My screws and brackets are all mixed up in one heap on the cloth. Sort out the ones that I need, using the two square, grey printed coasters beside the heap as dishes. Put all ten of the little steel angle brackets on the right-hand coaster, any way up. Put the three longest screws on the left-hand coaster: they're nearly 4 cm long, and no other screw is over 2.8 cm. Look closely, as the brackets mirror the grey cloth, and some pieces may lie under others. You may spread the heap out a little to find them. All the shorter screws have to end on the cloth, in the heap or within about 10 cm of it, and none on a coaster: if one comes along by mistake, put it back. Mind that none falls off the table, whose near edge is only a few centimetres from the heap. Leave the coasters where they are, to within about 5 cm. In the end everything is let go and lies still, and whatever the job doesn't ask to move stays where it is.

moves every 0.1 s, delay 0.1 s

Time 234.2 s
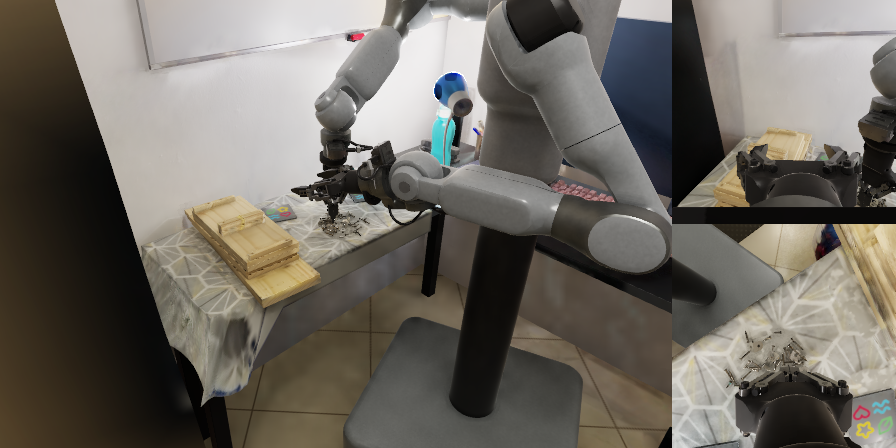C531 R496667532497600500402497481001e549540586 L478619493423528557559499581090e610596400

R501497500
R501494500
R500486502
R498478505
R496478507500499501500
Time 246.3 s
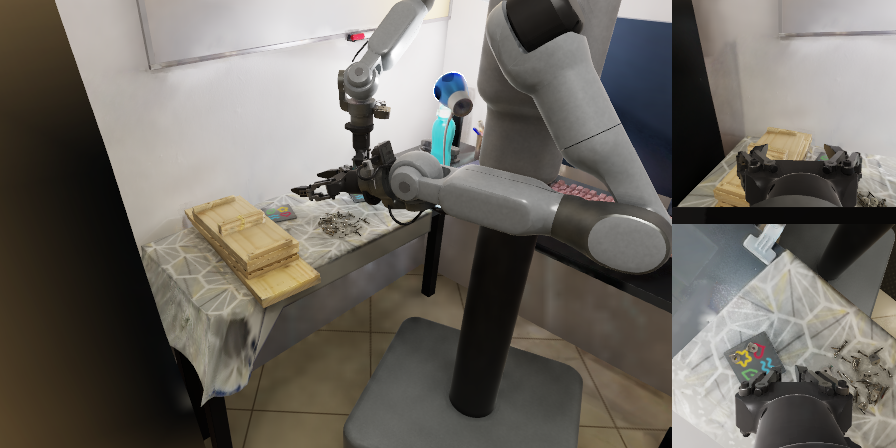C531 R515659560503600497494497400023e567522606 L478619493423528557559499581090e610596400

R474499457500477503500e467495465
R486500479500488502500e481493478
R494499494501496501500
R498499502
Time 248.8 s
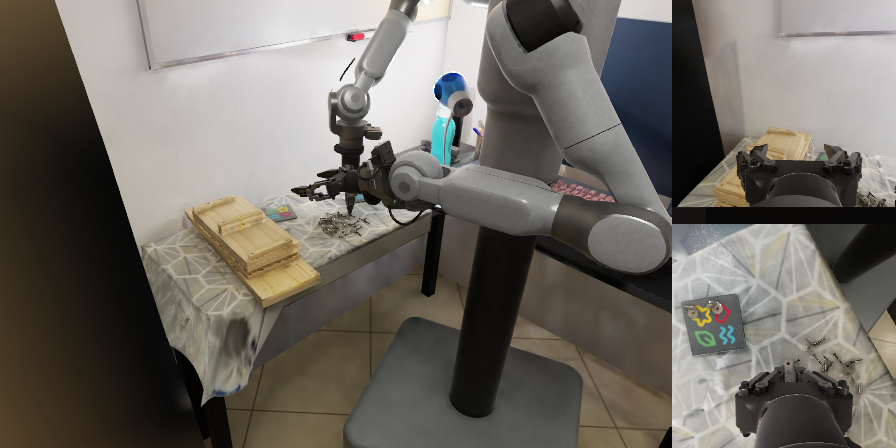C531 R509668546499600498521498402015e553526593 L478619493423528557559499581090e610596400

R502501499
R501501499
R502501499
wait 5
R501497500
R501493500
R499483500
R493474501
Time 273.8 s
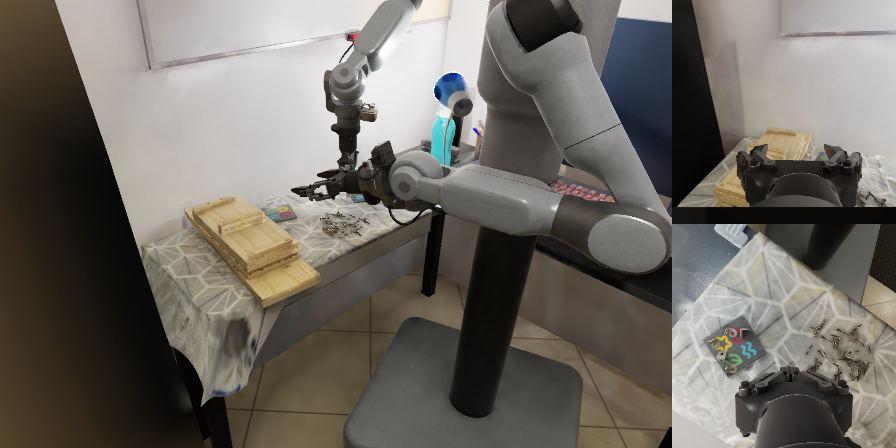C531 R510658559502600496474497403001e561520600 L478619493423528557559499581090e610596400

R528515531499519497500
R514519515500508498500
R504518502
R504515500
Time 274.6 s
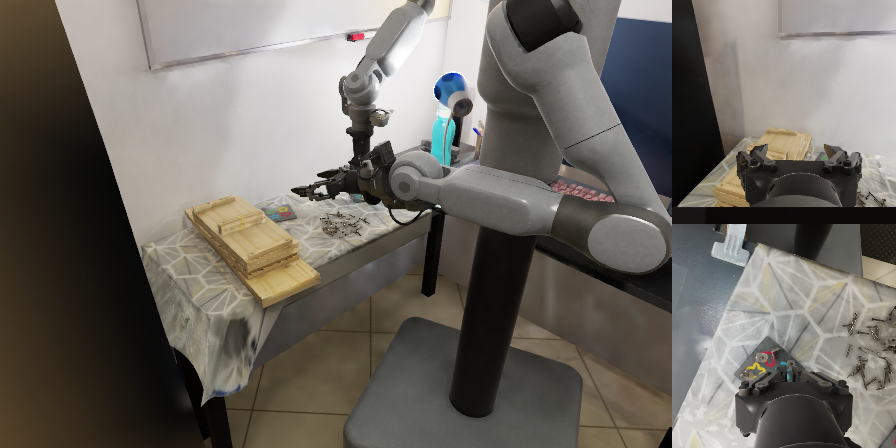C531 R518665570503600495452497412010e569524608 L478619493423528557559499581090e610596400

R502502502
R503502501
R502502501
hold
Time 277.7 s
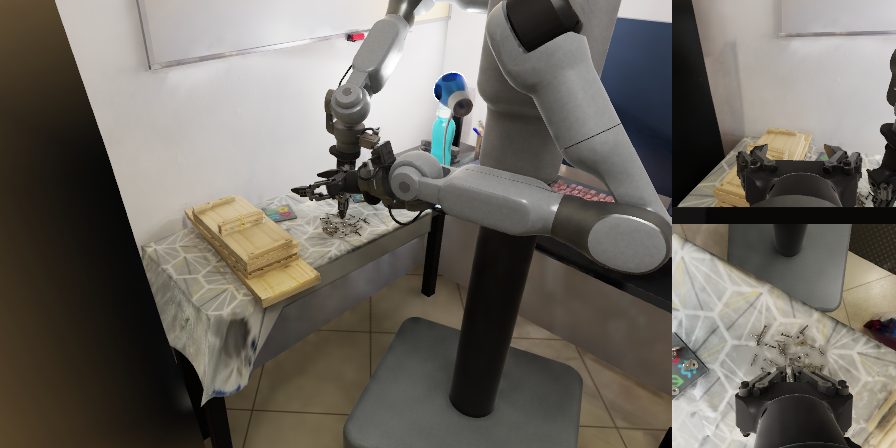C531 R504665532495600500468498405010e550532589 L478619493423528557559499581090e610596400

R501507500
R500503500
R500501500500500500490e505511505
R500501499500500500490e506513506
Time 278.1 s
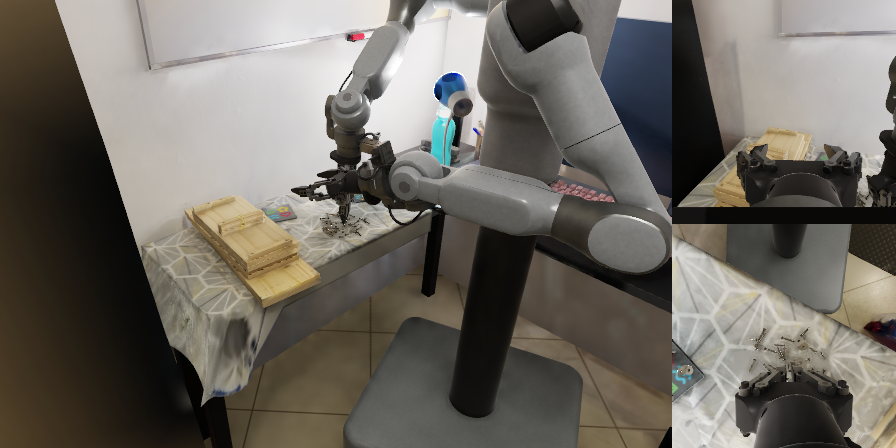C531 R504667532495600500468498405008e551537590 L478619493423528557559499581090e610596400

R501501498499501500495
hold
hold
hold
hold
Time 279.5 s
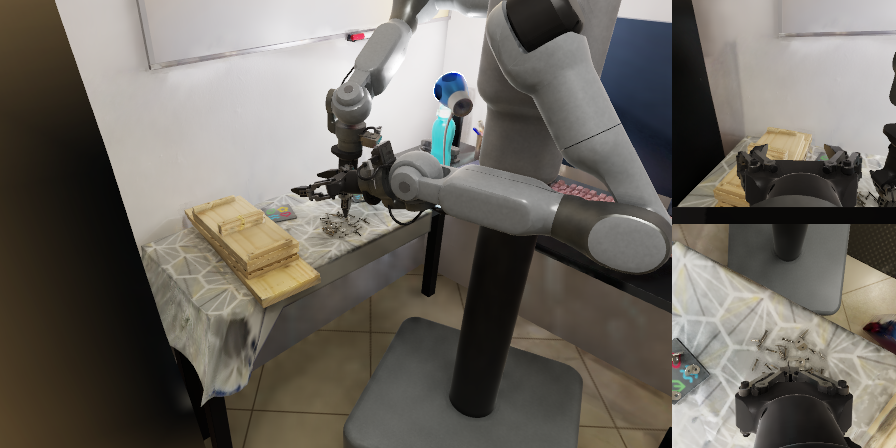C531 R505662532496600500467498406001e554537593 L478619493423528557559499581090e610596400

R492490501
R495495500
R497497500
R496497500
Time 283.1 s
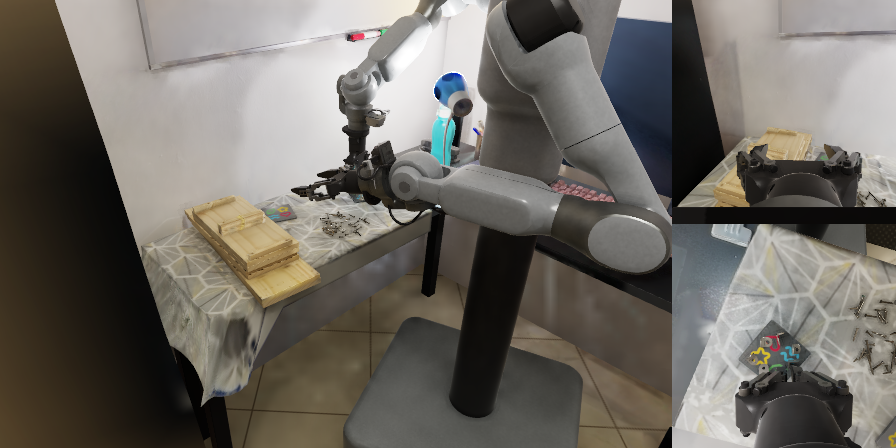C531 R514666575499600498452498413009e578535614 L478619493423528557559499581090e610596400

R498483494500497500500
R496478487500494500500
R493482464500484501515
R490488444500476501515
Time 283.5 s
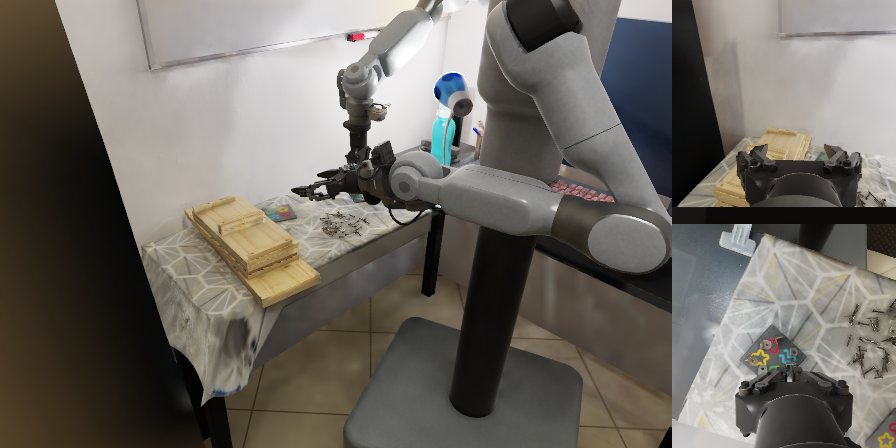C531 R514661572500600498457498410011e576533613 L478619493423528557559499581090e610596400

R490494424499468501511
R488496416499465501500
R490498416499465501500
R492499419500467501500e453498450
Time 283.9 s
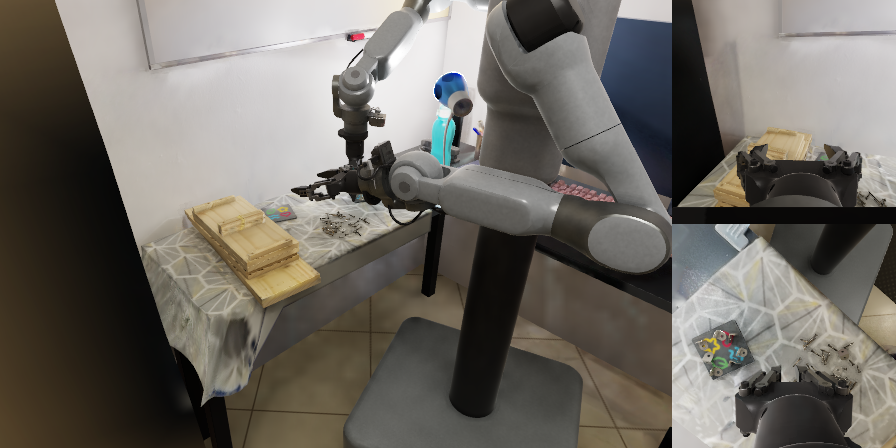C531 R511659545500600498499498400023e563532603 L478619493423528557559499581090e610596400

R493499439500475501500e464496458
R494499458501482501500
R495499482501492500500
R497499493
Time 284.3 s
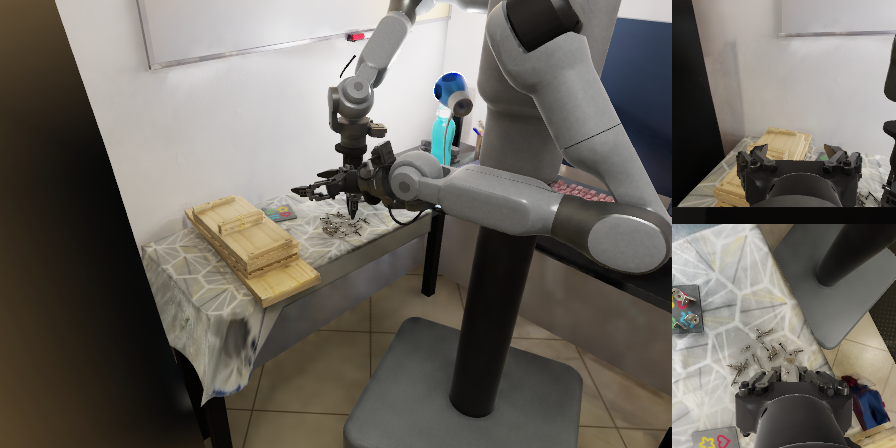C531 R510659523500600498529498404023e551532590 L478619493423528557559499581090e610596400

R497499499
R498499499
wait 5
R503506501
R506513502
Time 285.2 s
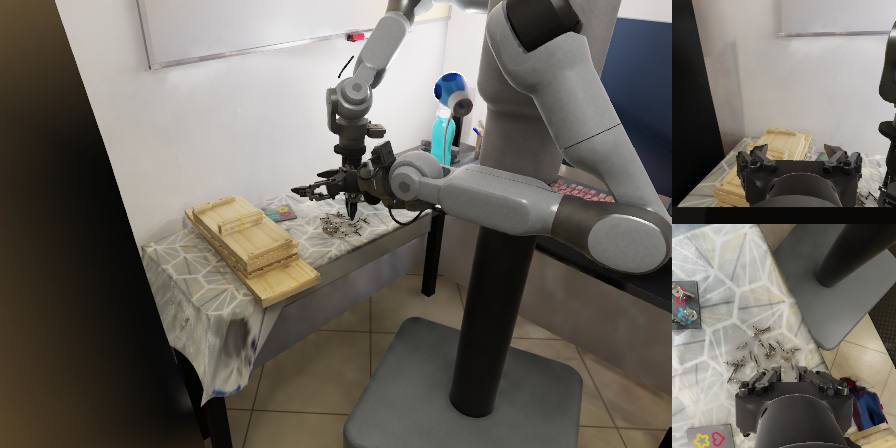C531 R509659522500600498530498405023e550533588 L478619493423528557559499581090e610596400

R508520502
R508524503
R505519503
R504514502
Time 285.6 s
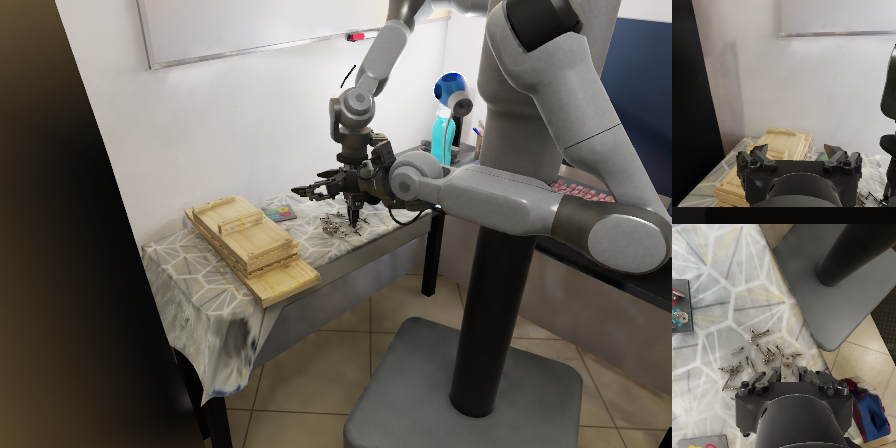C531 R511665523500600498531498405023e550536588 L478619493423528557559499581090e610596400

R502508500
R502505500
R501503501500500500477
R500502501500500500477
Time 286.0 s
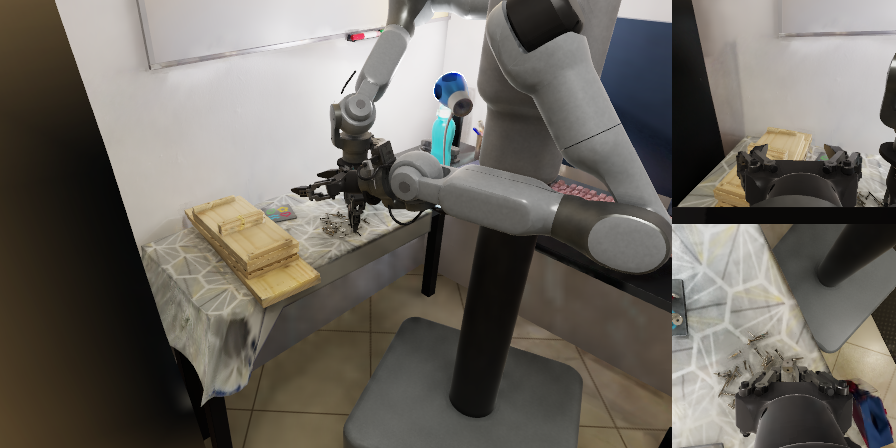C531 R511668522500600498530498405019e550538587 L478619493423528557559499581090e610596400

R501502501500500500485
R501502502500500500486
R501502502500500500486
R501501501
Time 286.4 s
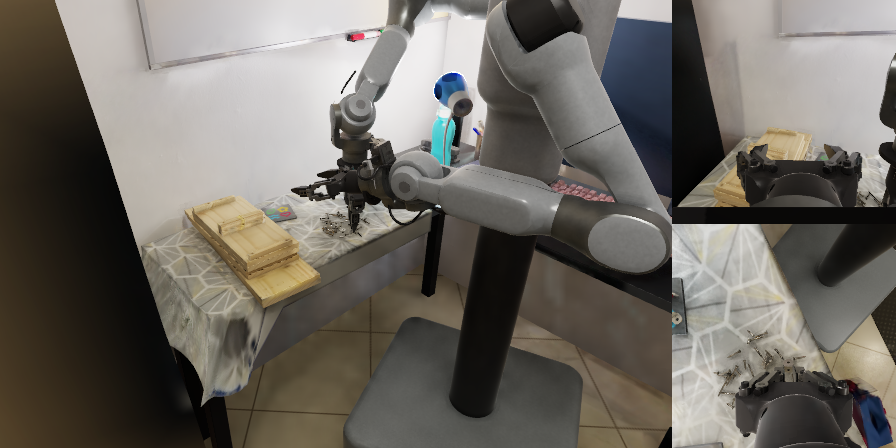C531 R511668522500600497531497405015e550538588 L478619493423528557559499581090e610596400

R502501501
R502501502
R501501502
R501501501
R501501501
R501501501
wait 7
R501497501
R501493501
R499483500
R494474498
R488474496
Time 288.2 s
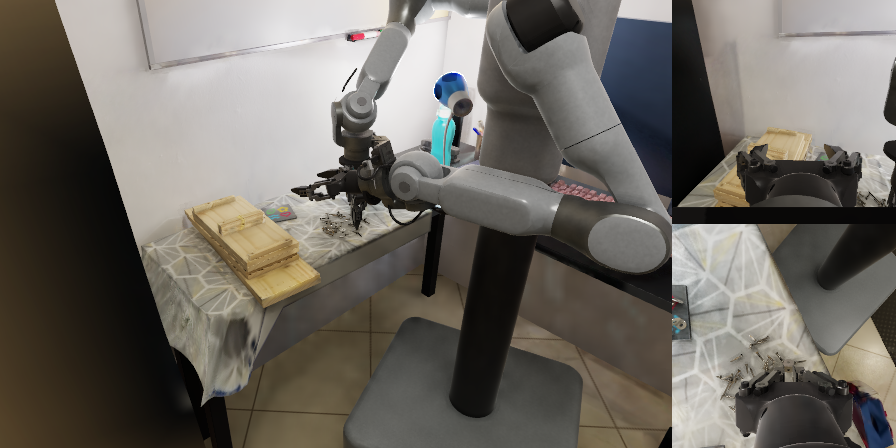C531 R513664523502600498530498405015e550536588 L478619493423528557559499581090e610596400

R486478495
R490486496
R493492496
R496496496
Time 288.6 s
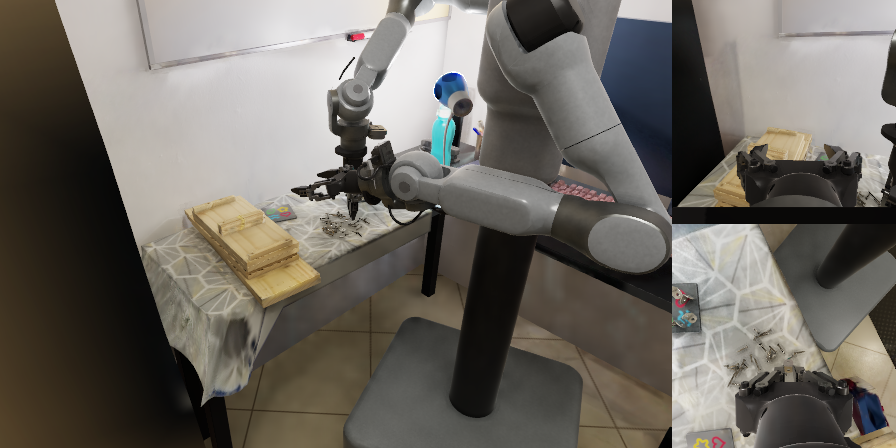C531 R510660523501600498530498405015e550533589 L478619493423528557559499581090e610596400

R496496496
R496496496
R497496497
R498498499
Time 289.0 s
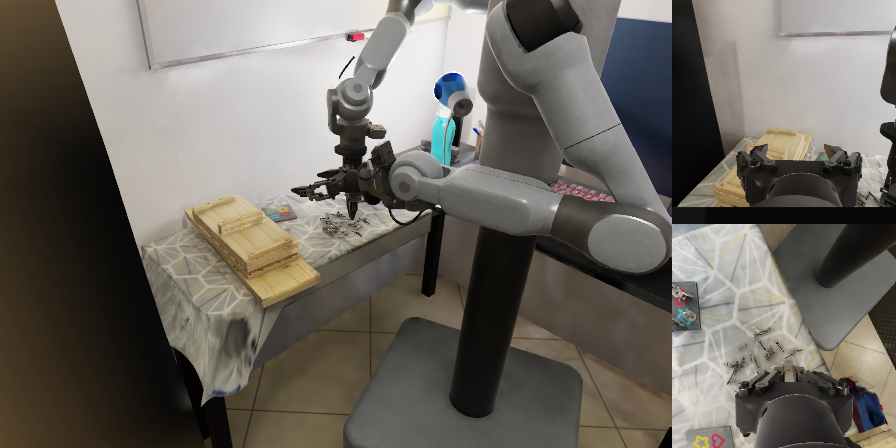C531 R510659522501600497530497405015e550532589 L478619493423528557559499581090e610596400

hold
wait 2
R502499510
R504498521
R510498543
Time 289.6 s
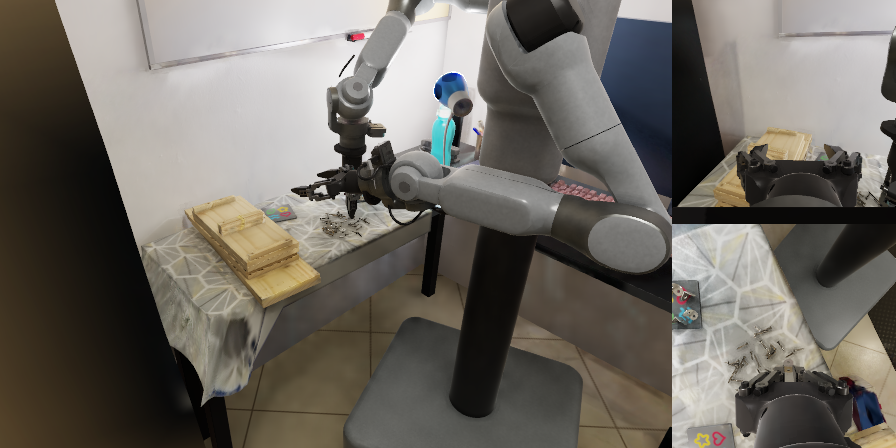C531 R510658524500600497531497405015e551531590 L478619493423528557559499581090e610596400

R514499560
R518500574e532472534
R519499580e533467530
R517498581
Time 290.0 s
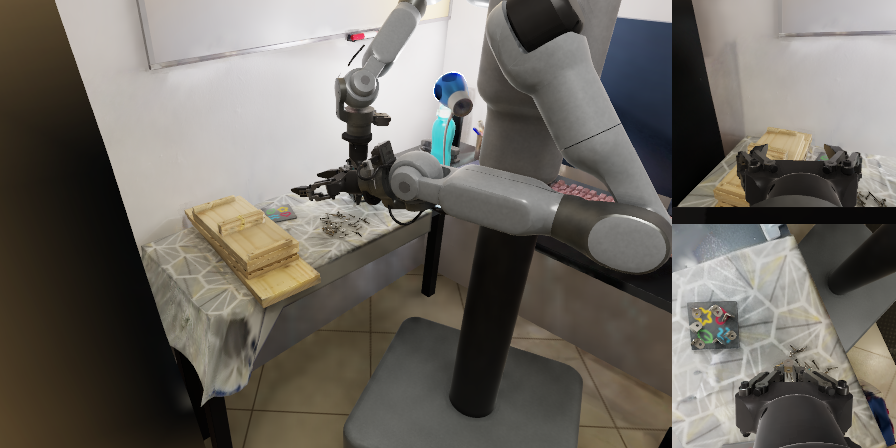C531 R515658545500600496532496405015e561526601 L478619493423528557559499581090e610596400

R517500576
R515507557e520484513
R512513544e505484501
R506517526
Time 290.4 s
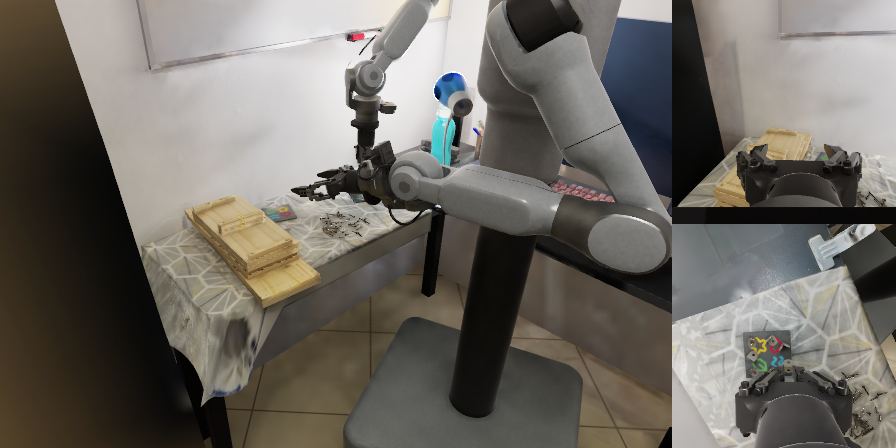C531 R521659570500600496531496405015e572519609 L478619493423528557559499581090e610596400

R503520511
R503519500e483501487
R504516500e481496484
R503508503502499499514
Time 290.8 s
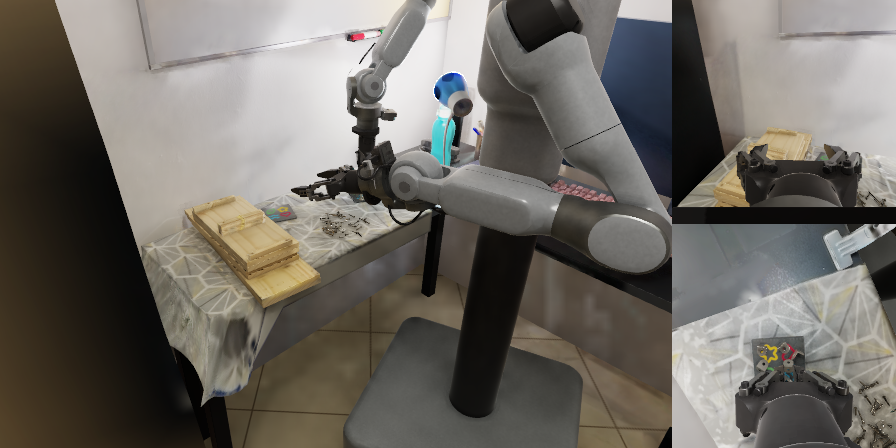C531 R522666573500600496530497405015e568518607 L478619493423528557559499581090e610596400

R500503503501500500509
R501502502500500500507
R502502502e494495494
R502502502e494495494
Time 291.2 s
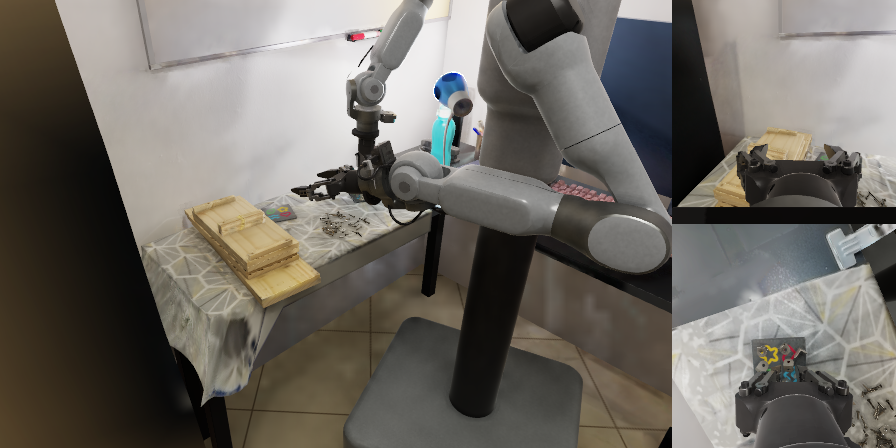C531 R522667573500600497530497405023e566517604 L478619493423528557559499581090e610596400

R501500503
hold
hold
hold
hold
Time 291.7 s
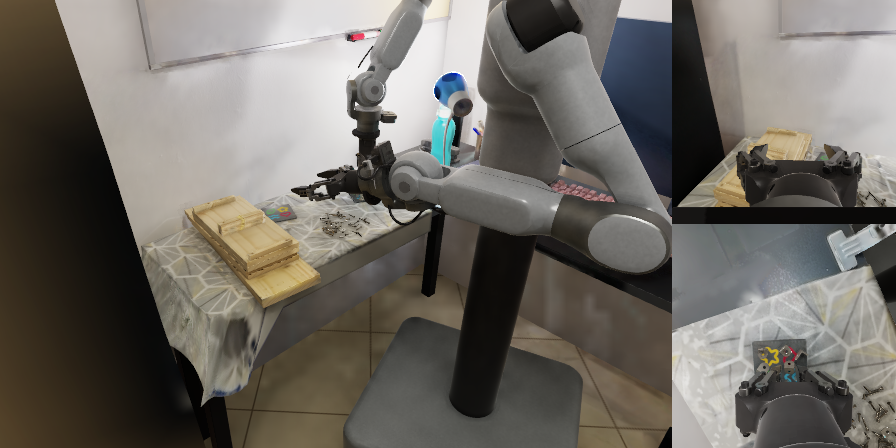C531 R522667574500600497531497405023e565516603 L478619493423528557559499581090e610596400

hold
hold
hold
R500494500
R500488500
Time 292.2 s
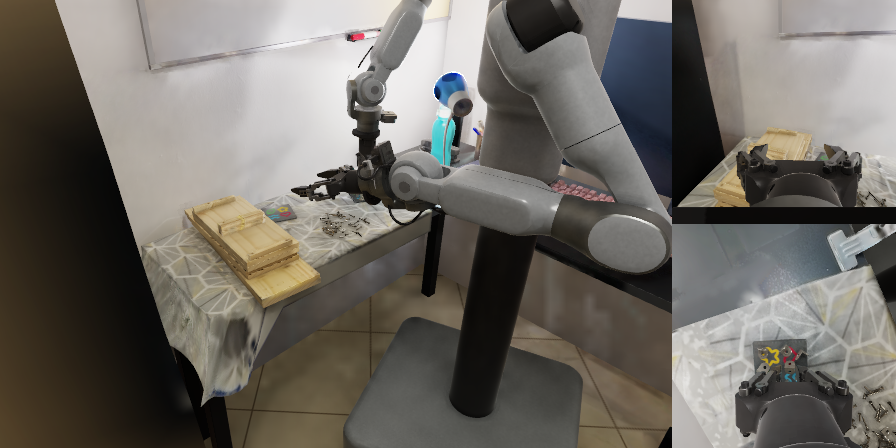C531 R522667574500600497531497405023e565515603 L478619493423528557559499581090e610596400

R500481498500502500500e498479492
R500478497500505500500e497474490
R497483493499512499487
R495491488497519498487
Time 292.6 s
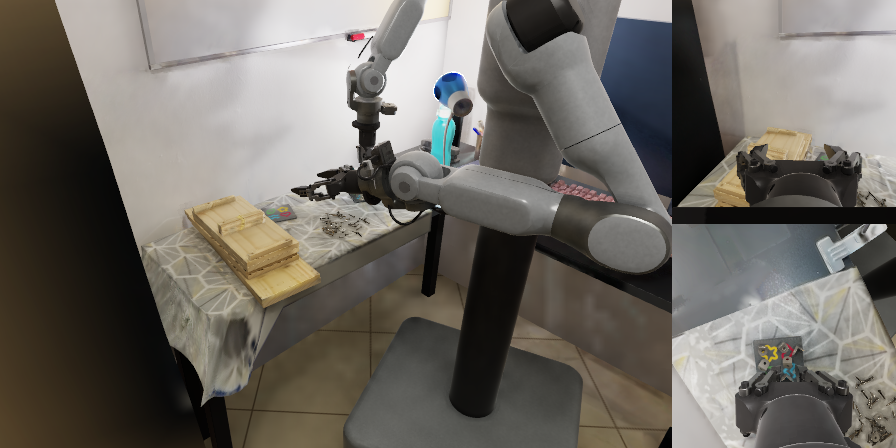C531 R521660573500600497524497403022e564509601 L478619493423528557559499581090e610596400

R494497481496527497490e493501493
R492500477495532496500e491503493
R491501474494537495500
R490501472494541495500
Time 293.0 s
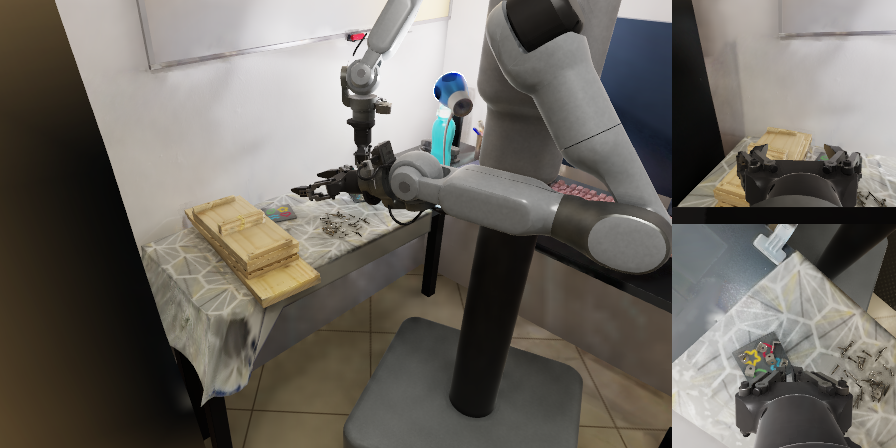C531 R518658566502599489481490402011e563509599 L478619493423528557559499581090e610596400

R489501468493544495500
R490501466492546495500
R491501466492548494500
R492501466491548494500
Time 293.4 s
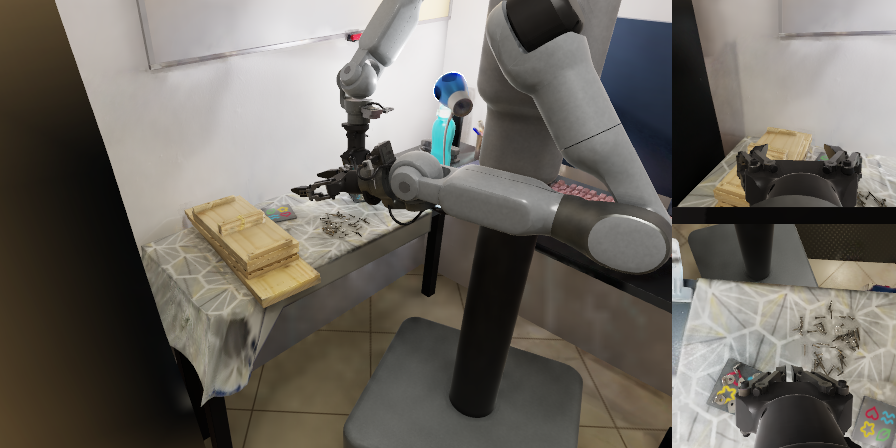C531 R511658557498598480424485437011e563514601 L478619493423528557559499581090e610596400

R493501464491546494500
R494501465491545494500
R494501466492541495500
R495501468492538495500
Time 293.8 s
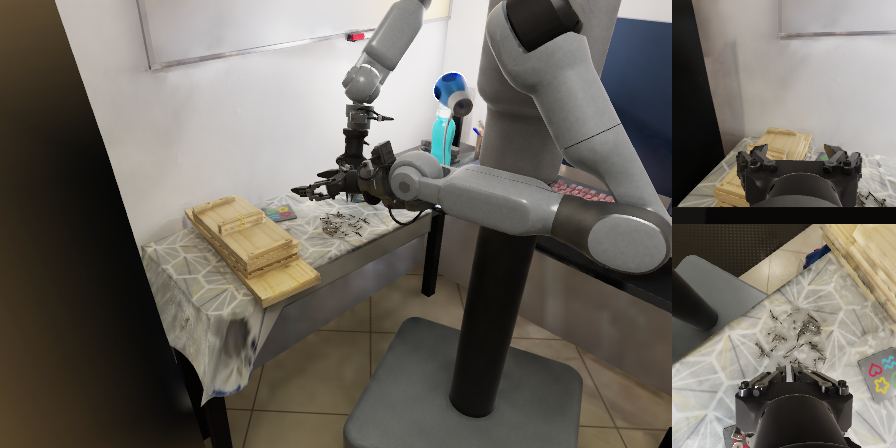C531 R507659546488596474401488500011e566521605 L478619493423528557559499581090e610596400

R497500473493532496500e510527510
R497500476494527497500
R499500482496518498500
R501500486496511498500
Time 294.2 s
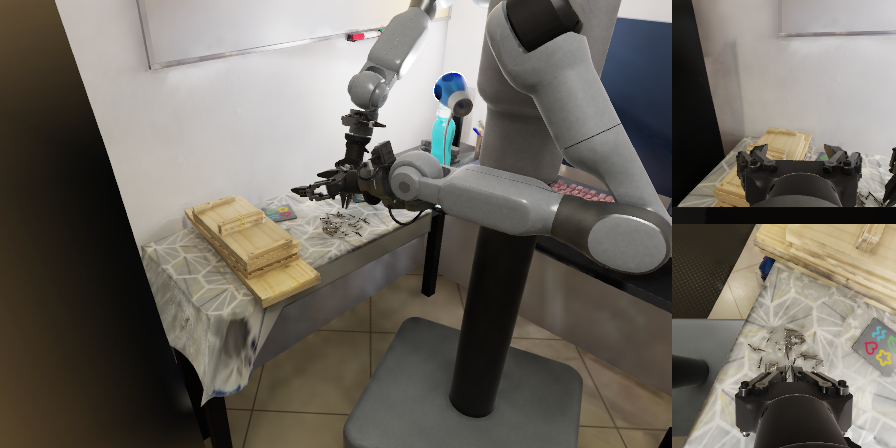C531 R505659539481595474410494543011e569530608 L478619493423528557559499581090e610596400

R501500493498505499500e495495496
R501500497e494491496
hold
R501499498
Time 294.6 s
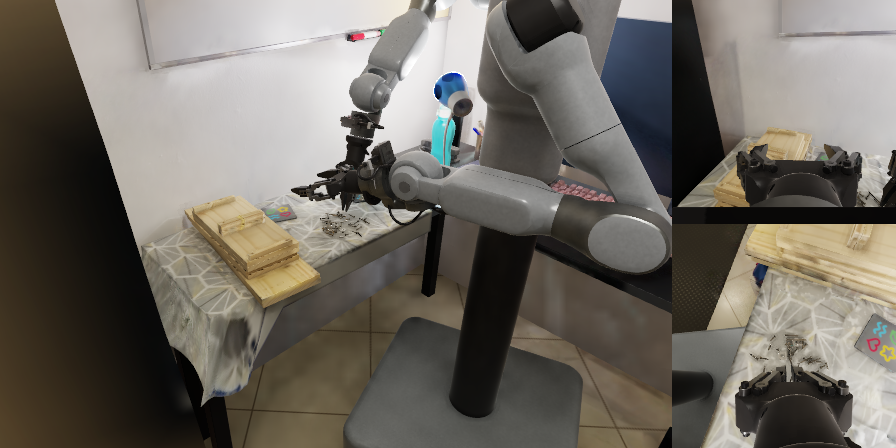C531 R505659537480594473413496550011e568531608 L478619493423528557559499581090e610596400

R501500498
hold
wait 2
R497506495500502500500
R494513490500504500500
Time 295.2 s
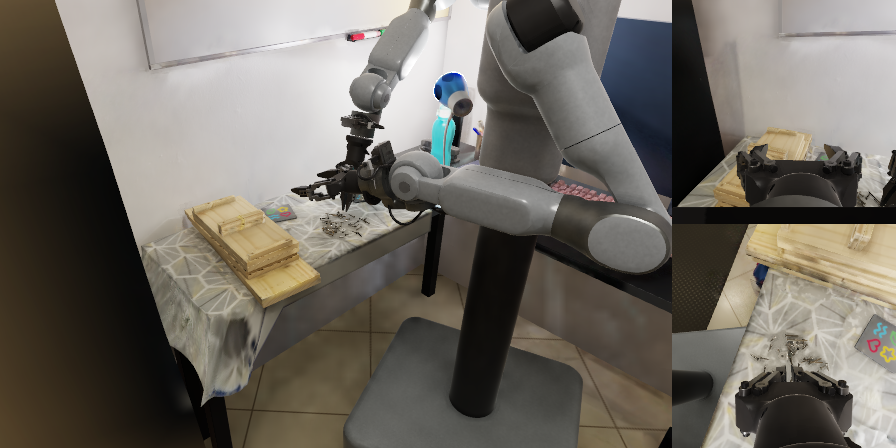C531 R505659536480594473414496550011e567531607 L478619493423528557559499581090e610596400

R494519487500504500500
R495521488e480504482
R497517492e481496482
R498512499
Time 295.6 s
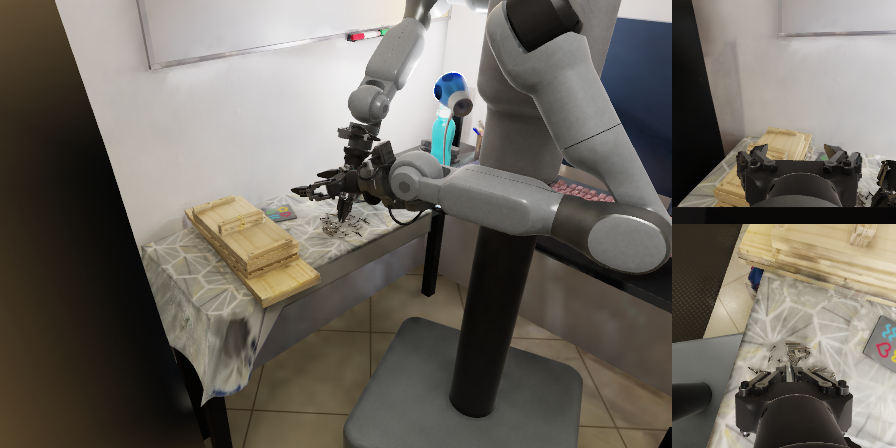C531 R503667531479594473416497554011e563535603 L478619493423528557559499581090e610596400

R497506501
R499504501
R500503501500501500490e493493494
R500503502500501500490e493491493
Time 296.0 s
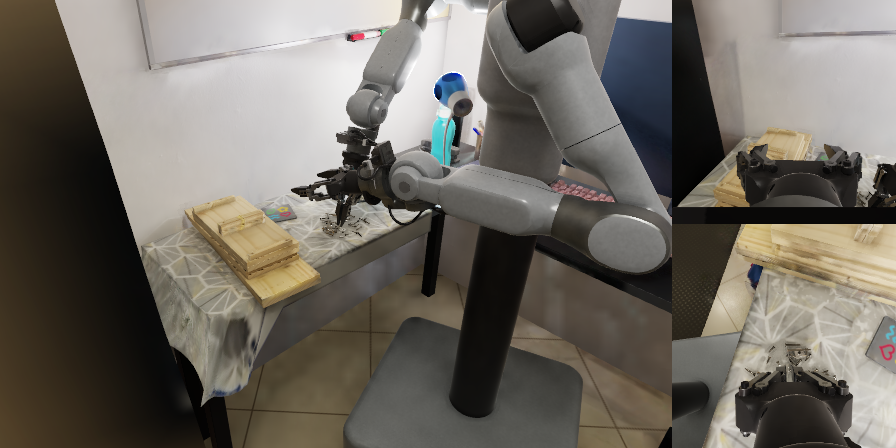C531 R503668531479594473416496554008e560534600 L478619493423528557559499581090e610596400

R499501504501499500495
R499500503
R499500502
hold
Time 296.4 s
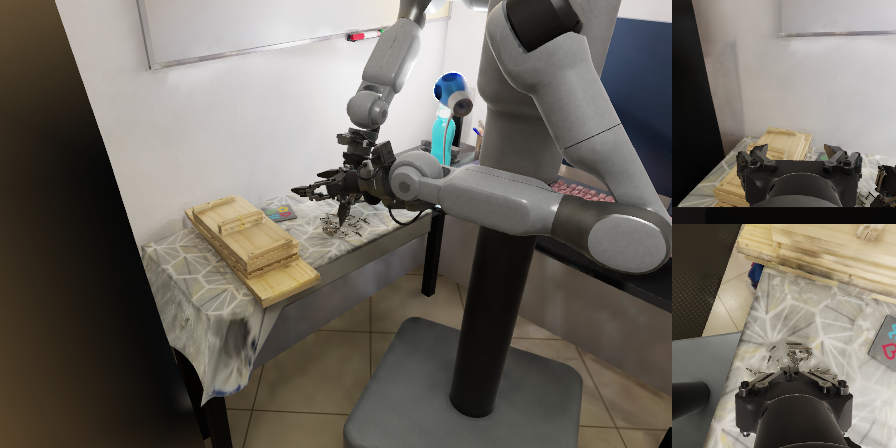C531 R503668531479594473416496554001e559532599 L478619493423528557559499581090e610596400

R500496502
R501493503
R504485506
R507478509500499499500
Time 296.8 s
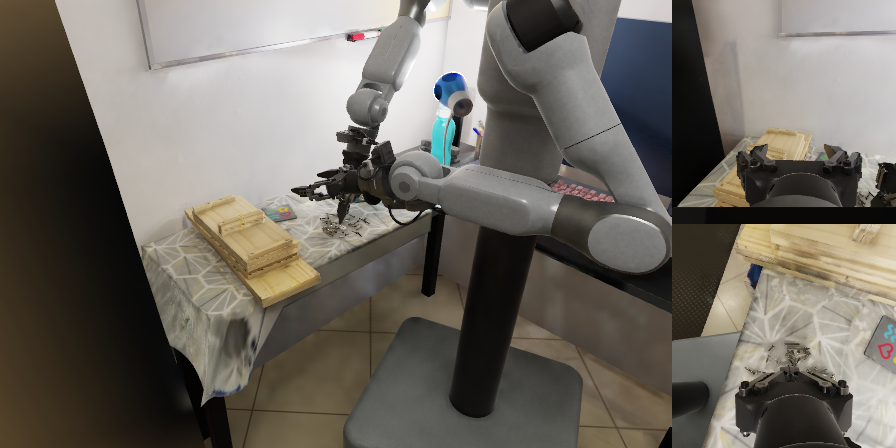C531 R503666532478594474416496554001e559530600 L478619493423528557559499581090e610596400

R508479512500497500500e506472504
R507483513500496500500e505473502
R506492510501497500500
R501497503
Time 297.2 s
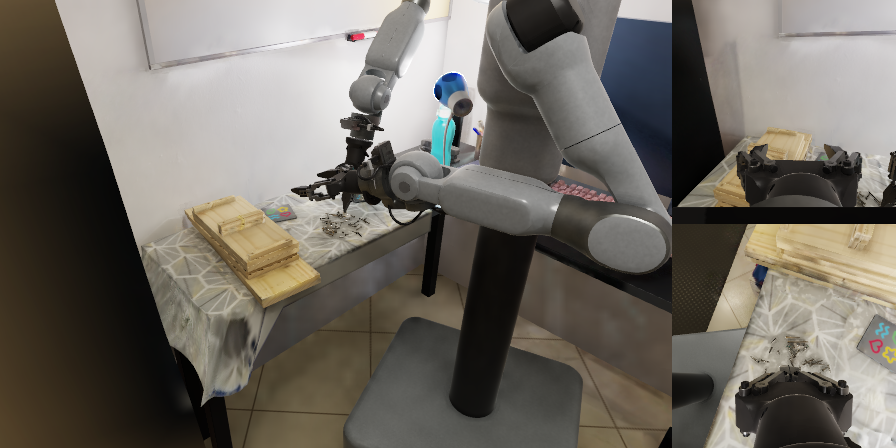C531 R505660536480594473414496551001e561523601 L478619493423528557559499581090e610596400

R502500500
R502500500
R502500500
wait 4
R503500513502495499500
R506499526505489498500
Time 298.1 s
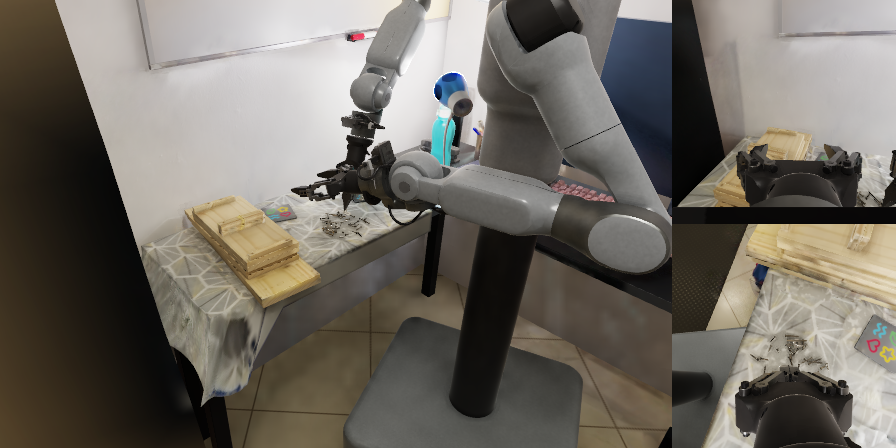C531 R506659537481594473413496549001e562520601 L478619493423528557559499581090e610596400

R506498552511481498500
R508497569515475498500
R509497580517472497500
R510497581518471497500
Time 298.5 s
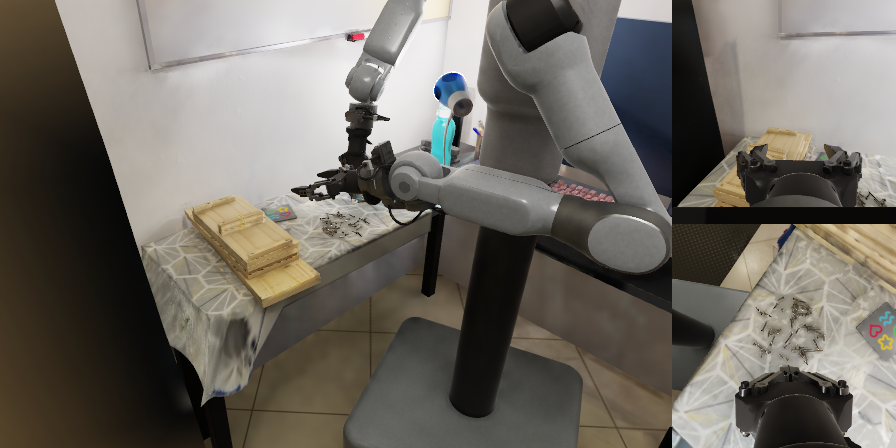C531 R511659556491598483402495519001e562512599 L478619493423528557559499581090e610596400

R507503568515476498500
R507508553512482498500e498498497
R504514529506491499500e499510503
R502518508
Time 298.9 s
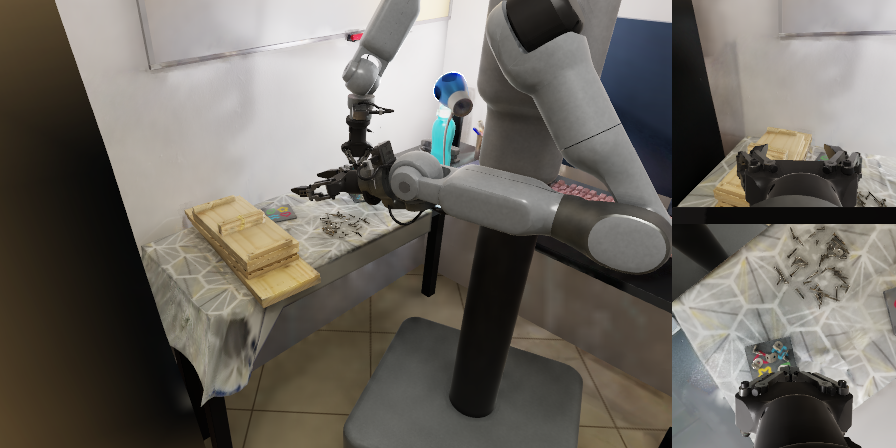C531 R513660580497600500401497486001e560508596 L478619493423528557559499581090e610596400

R502517501
R501514500
R500508500501499500514
R500504499501499500509
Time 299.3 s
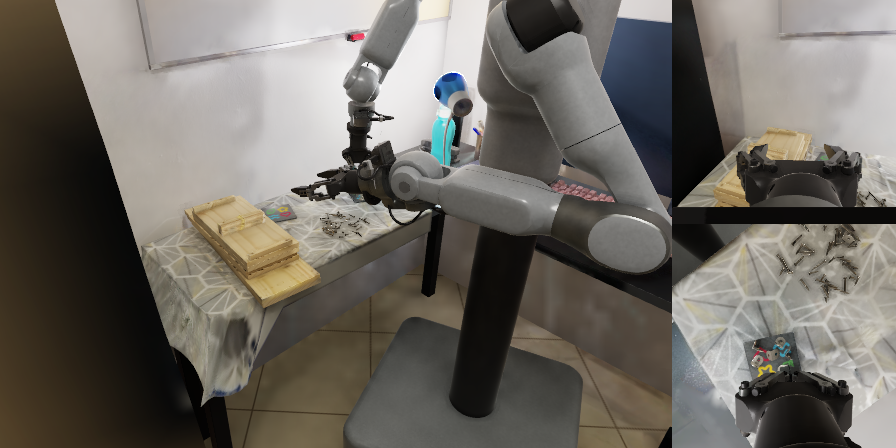C531 R514665581497600500401497487001e560511597 L478619493423528557559499581090e610596400

R499502499500500500507e503506505
Re504506506
R500501498
hold
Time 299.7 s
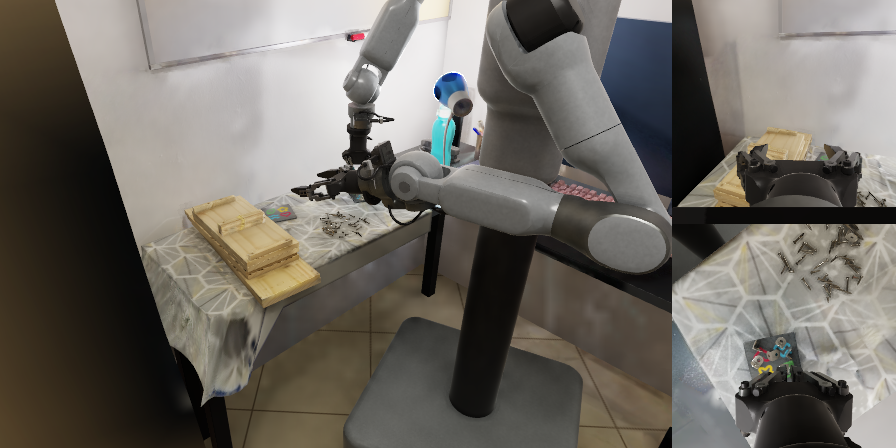C531 R514666580497600500401497486009e560513598 L478619493423528557559499581090e610596400

hold
hold
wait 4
R500494500
R500488500
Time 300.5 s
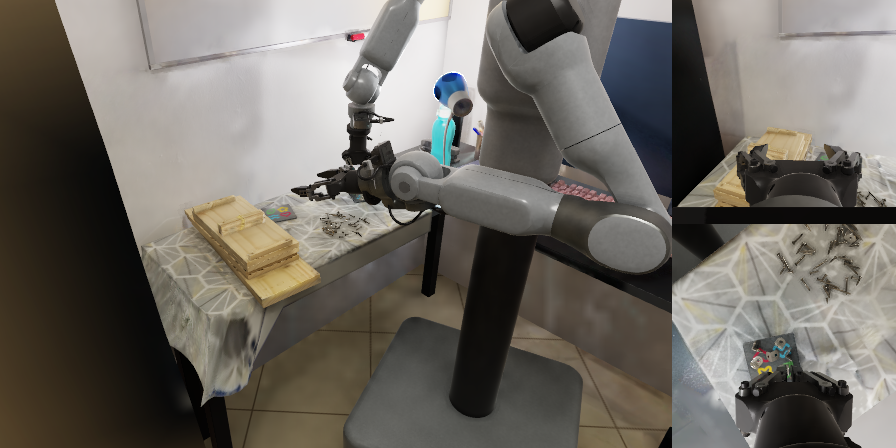C531 R514666580497600500401497486009e560512598 L478619493423528557559499581090e610596400

R498481501
R498477501
R498481500
R498488500
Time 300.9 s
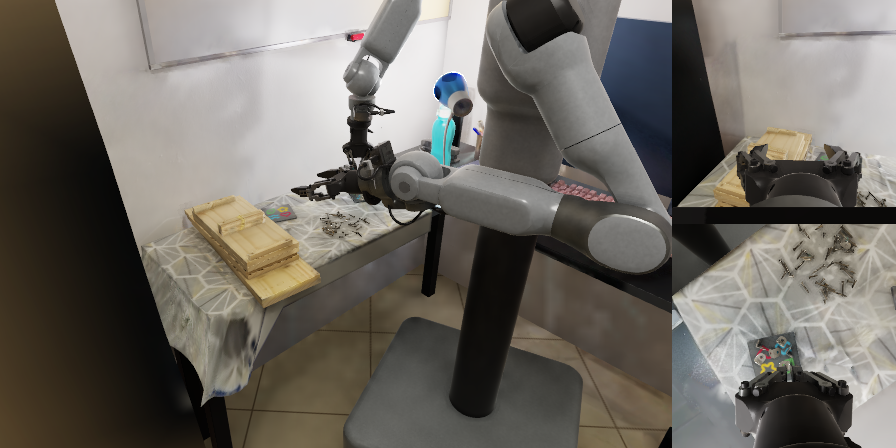C531 R514659580498600500401498486009e562508599 L478619493423528557559499581090e610596400

R499494500
R499497500
hold
hold
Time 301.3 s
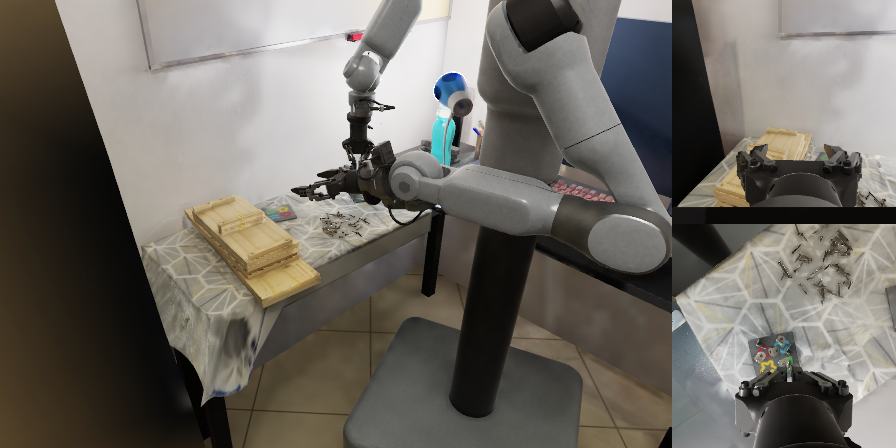C531 R514657581497600500401497486009e563507599 L478619493423528557559499581090e610596400

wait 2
R499500495500498499500e498501499
R497503482498493498500e495508498
R493506464496486498500e491516497
R491509449495481498500e488525496
R490510438495477497500e485532494
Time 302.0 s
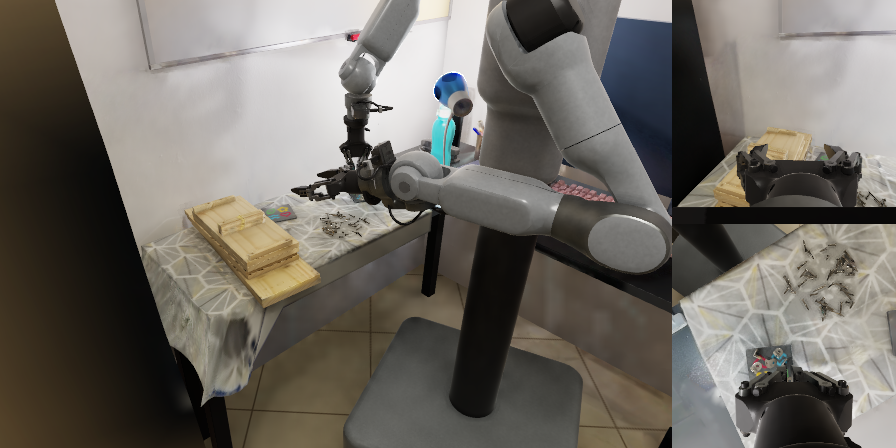C531 R512658572500600497404499473009e561510598 L478619493423528557559499581090e610596400

R488509432495474498500e484539492
R486507431496473499500e485543491
R484505434497474500500e487546489
R481503440498477502500e489547488
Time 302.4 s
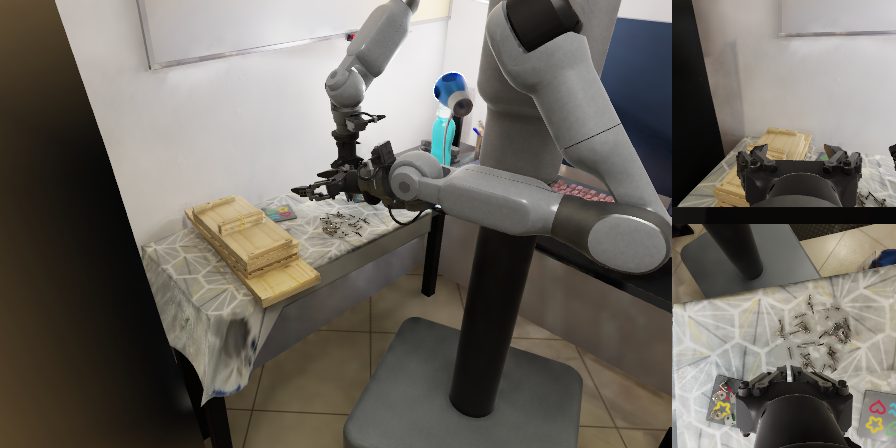C531 R507660548504600494420500440009e556524595 L478619493423528557559499581090e610596400

R479500448499480503500e492546487
R478498457500483503500e494544487
R478497466501487504500e496540487
R481498475501491504500e498533489
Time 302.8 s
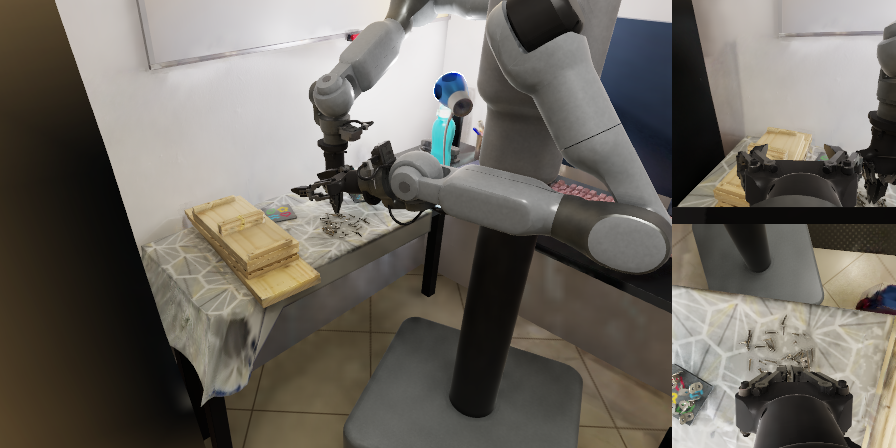C531 R497659531501600497440499420009e553541591 L478619493423528557559499581090e610596400

R487498482500494502500e500525491
R492499490500497501500e500516494
R496501495e500508497
R500502497
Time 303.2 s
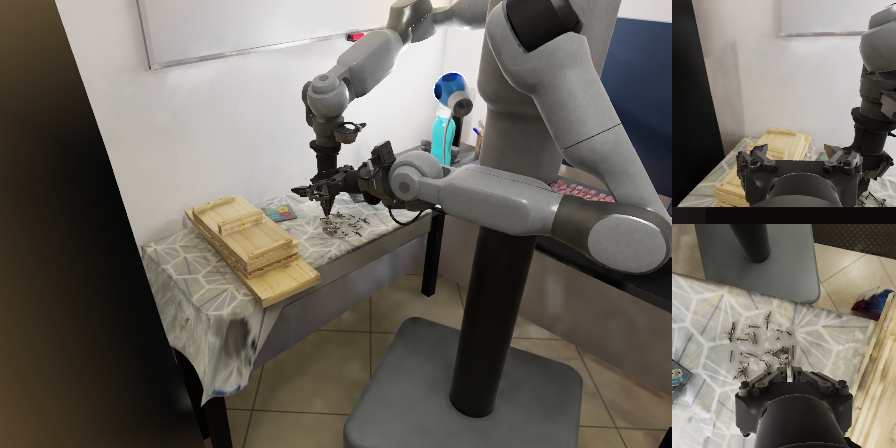C531 R492658525498600498446498416009e552549589 L478619493423528557559499581090e610596400

R501502498
R500501499
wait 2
R504508497
R507514495
R508521495
